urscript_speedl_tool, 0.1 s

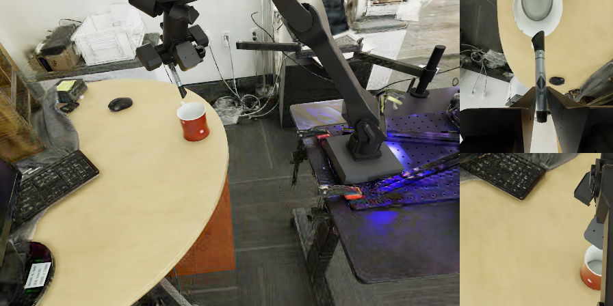R -196 336 712, -33 84 43, -78 1 -62, 11. Camera 574, -7 70 71, 100 10 0

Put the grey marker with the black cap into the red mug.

speedl(in_tool([0.041, 0.000, 0.048, 0.00, 0.00, 0.00]), a=5)
rq_move(255)
